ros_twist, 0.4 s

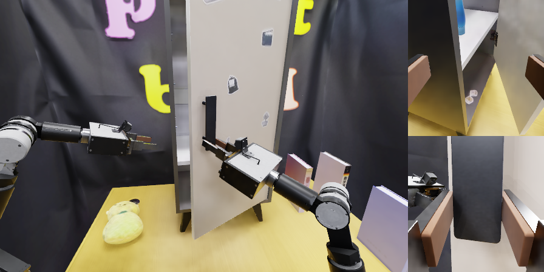R 590 -19 472, 60 76 26, 78 -62 0, 30. L 672 163 439, 48 -82 -30, -86 -51 0, 65. Base. Camera 118 1 655, 94 0 -33, 0 -100 0

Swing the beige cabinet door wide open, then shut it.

right_twist: {linear: {x: 0.037, y: 0.031, z: 0.000}, angular: {x: 0.00, y: 0.00, z: -0.16}}
right_gripper: {position: 0.019}
left_twist: {linear: {x: -0.003, y: 0.027, z: 0.006}, angular: {x: 0.00, y: 0.00, z: -0.11}}
left_gripper: {position: 0.066}
cmd_vel: {linear: {x: 0.000, y: 0.000}, angular: {z: 0.000}}
